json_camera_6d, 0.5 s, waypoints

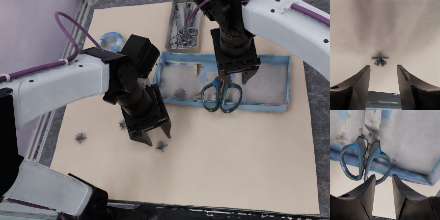R 153 -70 735, 16 25 96, 98 -12 -13, 28. L -18 58 765, 27 41 87, 92 -37 -12, 39. Camera 703, -23 -50 -84
{"right": {"position": [0.153, -0.070, 0.735], "rotation": [-0.085, -0.960, 0.267, 0.984, -0.122, -0.128], "gripper": 0.028}, "left": {"position": [-0.018, 0.058, 0.765], "rotation": [-0.273, -0.834, 0.479, 0.922, -0.369, -0.117], "gripper": 0.039}}

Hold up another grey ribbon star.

{"right": {"position": [0.158, -0.065, 0.742], "rotation": [-0.077, -0.957, 0.280, 0.980, -0.125, -0.157], "gripper": 0.029}, "left": {"position": [-0.016, 0.053, 0.764], "rotation": [-0.280, -0.836, 0.472, 0.916, -0.380, -0.129], "gripper": 0.040}}
